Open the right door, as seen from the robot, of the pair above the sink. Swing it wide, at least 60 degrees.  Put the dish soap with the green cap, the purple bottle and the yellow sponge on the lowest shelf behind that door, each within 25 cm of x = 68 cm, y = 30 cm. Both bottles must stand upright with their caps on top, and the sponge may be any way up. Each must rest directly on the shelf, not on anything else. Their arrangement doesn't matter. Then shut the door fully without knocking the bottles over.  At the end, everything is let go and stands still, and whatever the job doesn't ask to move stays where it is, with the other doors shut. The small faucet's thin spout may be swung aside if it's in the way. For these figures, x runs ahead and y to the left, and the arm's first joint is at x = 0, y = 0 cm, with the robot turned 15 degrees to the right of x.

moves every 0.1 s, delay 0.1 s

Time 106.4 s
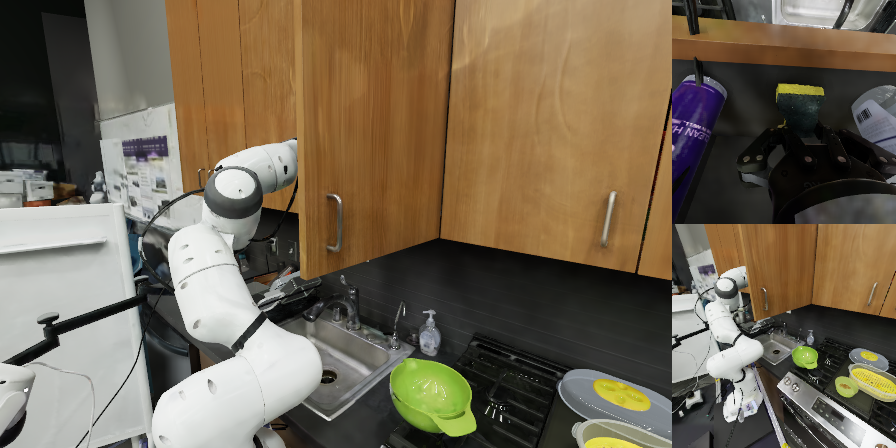C512 R547532527537580547423498564044e448527412

hold
R501499500499501499530
R501499500499501499530
R501499500499501499530
R501499500499501499523
R501499500499501499511
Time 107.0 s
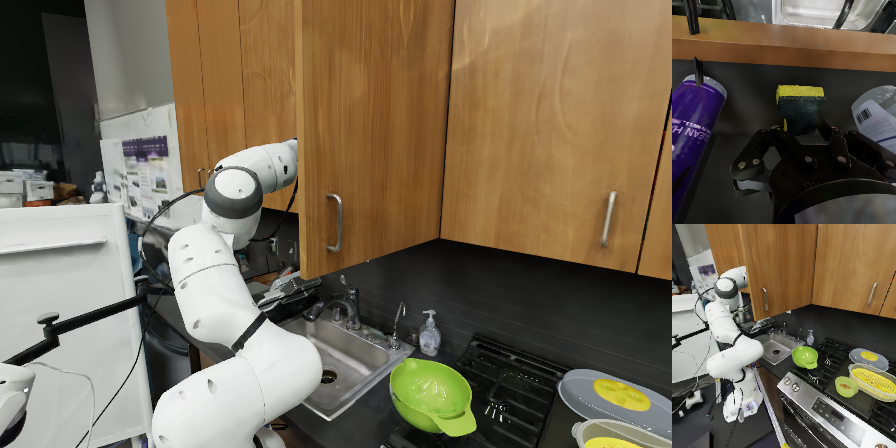C512 R546532527537580547423498564074e448527412

hold
hold
hold
hold
hold
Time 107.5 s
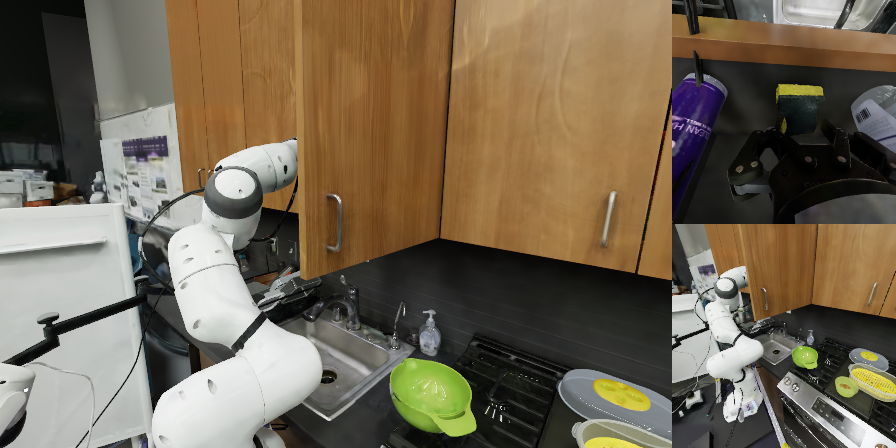C512 R546532527538580547423499564074e448527412

hold
hold
R497490495
R492480490
R481470481499499500500
R471465474
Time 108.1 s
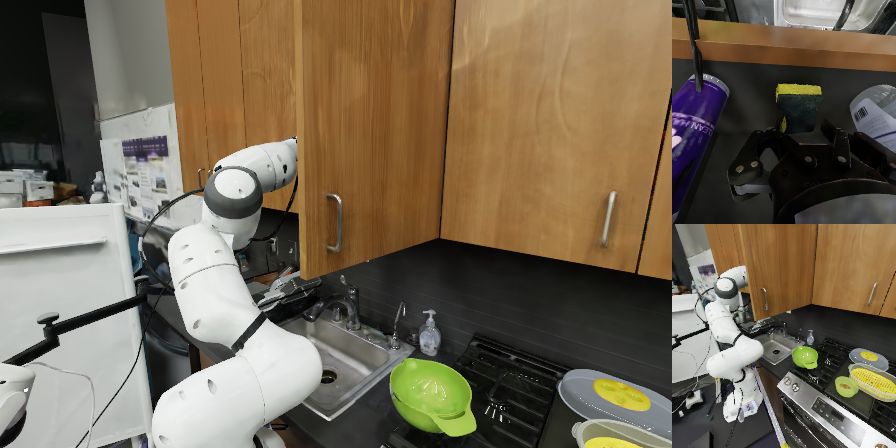C512 R545529525539580545424500565074e446527411

R460471470498497501500
R454480470498496501500
R455490471498495502500
R457499471497495503500
R459504470497495503500
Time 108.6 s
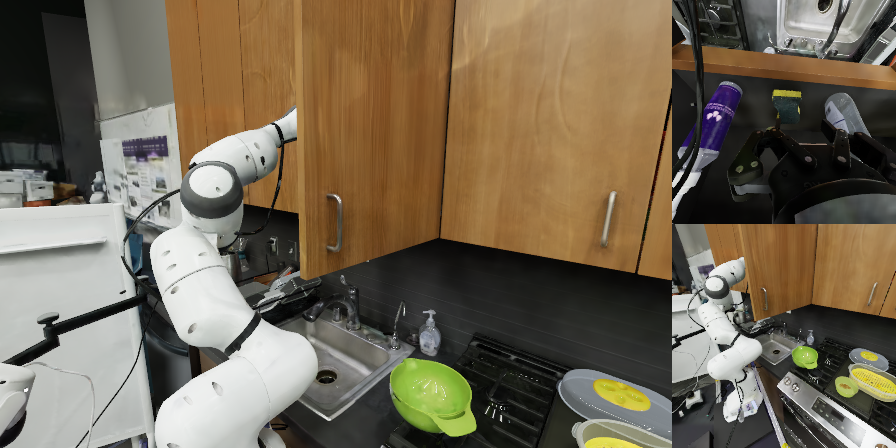C512 R530518516539581544422504562074e439524405

R461506470496495502500
R474507477497496501500
R478504478498497500460
R483503480499497499460
R484501479499498499460
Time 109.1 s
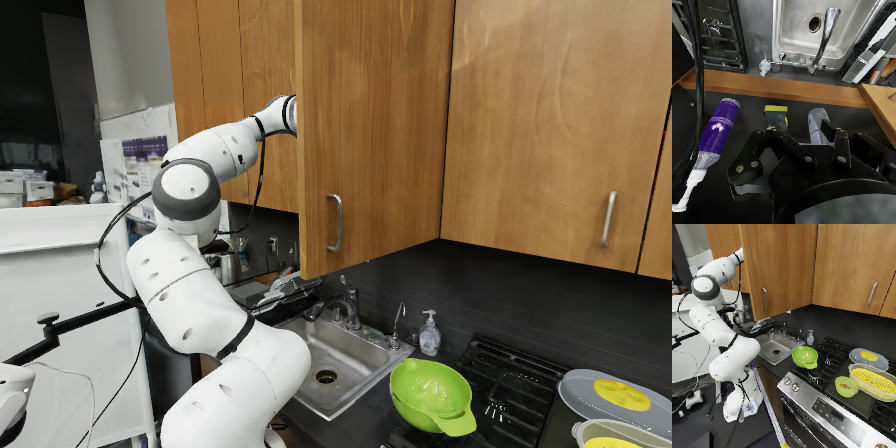C512 R519517509535583543420503560058e432523398

R484501480499498499460
R485501482499498500468
R490503486499498500477
R491499486500498500488
R491495485501499500500
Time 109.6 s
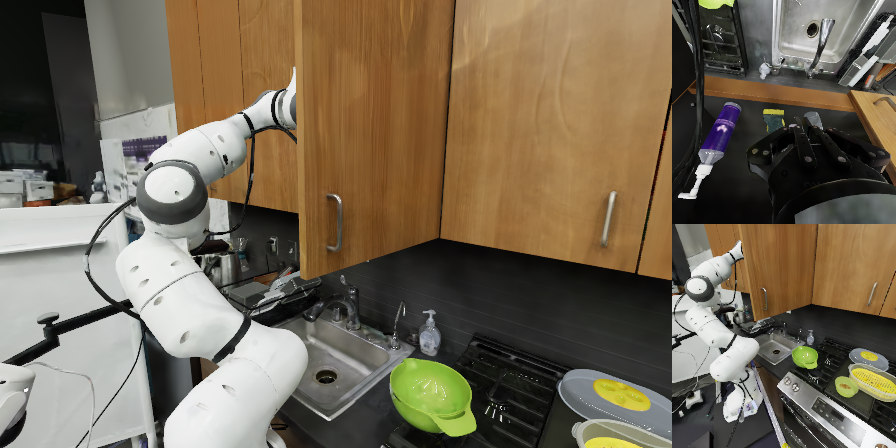C512 R513515505535584542420503559010e428524395

R493496486
R495500489
R497504492
R499506493
R500507494
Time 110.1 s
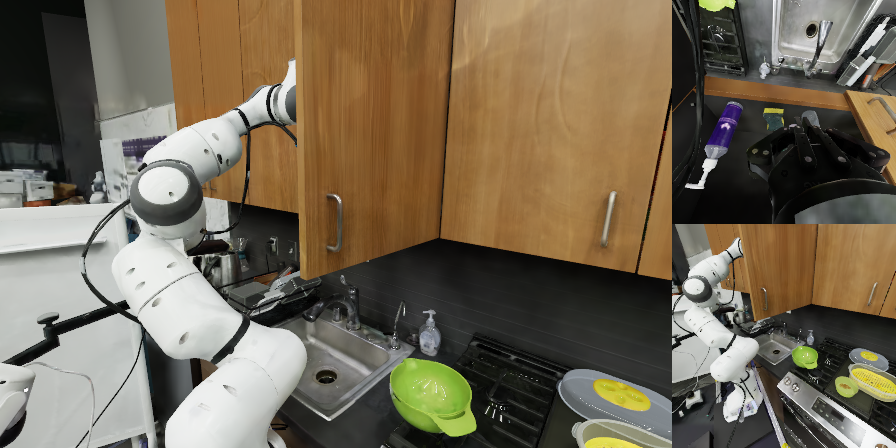C512 R511512503535583543420503559010e427524394

R500507494
R500506494
R499504496
R500502498
hold
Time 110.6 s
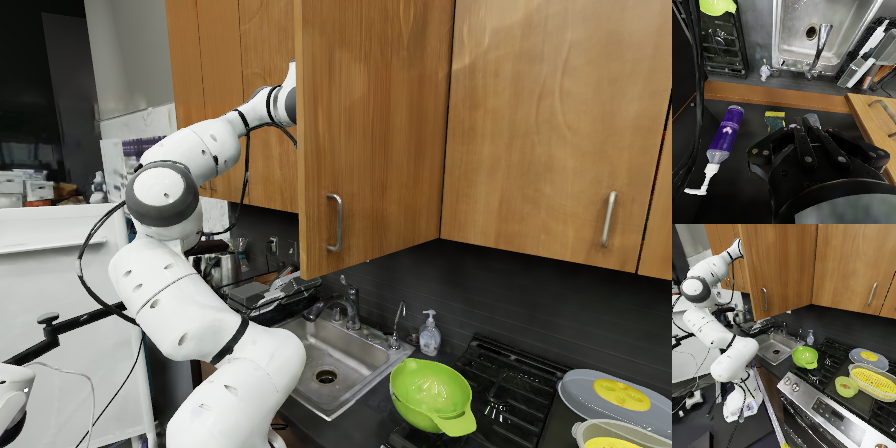C512 R511514501534584543420503560010e426524393

R501499502
R501499503
R501498504
R501499504
R500499503
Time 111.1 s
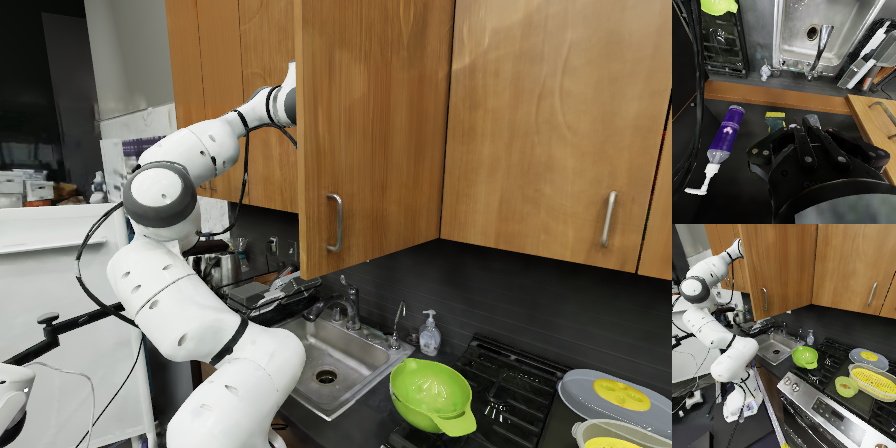C512 R511514501535583543419503559010e425524393

R500500503
R500500502
hold
hold
hold
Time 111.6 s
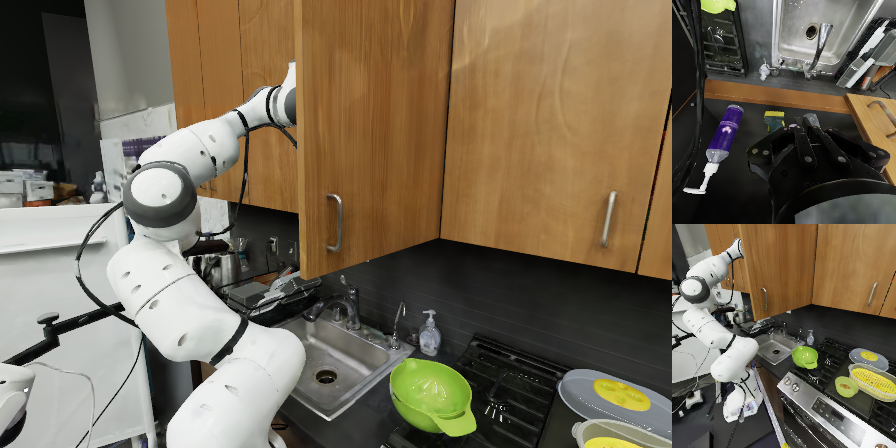C512 R511514501534583544419503559010e424524391

R496496498e499500499
R483486488498499498500e494499491
R462469472497497496500e487498480
R439450448495496493500e479497464
R419434420493496491500e474495448
R436449433494498493500e481495457
R435447415494498494500e483495449
